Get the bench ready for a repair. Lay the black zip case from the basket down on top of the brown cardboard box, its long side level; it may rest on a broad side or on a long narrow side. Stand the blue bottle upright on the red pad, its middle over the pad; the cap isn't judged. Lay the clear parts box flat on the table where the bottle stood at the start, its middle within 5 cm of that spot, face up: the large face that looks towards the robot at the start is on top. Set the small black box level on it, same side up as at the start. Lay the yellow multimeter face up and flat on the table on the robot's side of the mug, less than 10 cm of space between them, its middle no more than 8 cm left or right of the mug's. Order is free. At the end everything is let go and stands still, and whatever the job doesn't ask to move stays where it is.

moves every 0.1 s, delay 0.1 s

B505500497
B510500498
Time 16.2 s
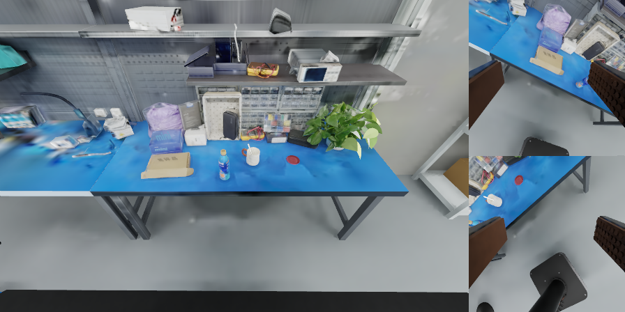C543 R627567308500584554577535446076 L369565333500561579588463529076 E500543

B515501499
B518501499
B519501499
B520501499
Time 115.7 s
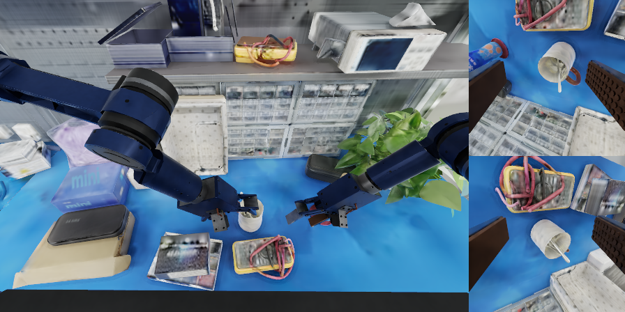C543 R539615309449586504415450483073 L504608311541587527409542503072 E500543

hold
hold
hold
hold
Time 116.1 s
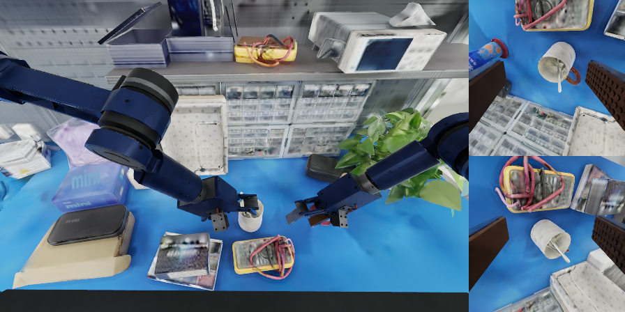C543 R539615309449586504415450483073 L504608311541587527409542503072 E500543

done
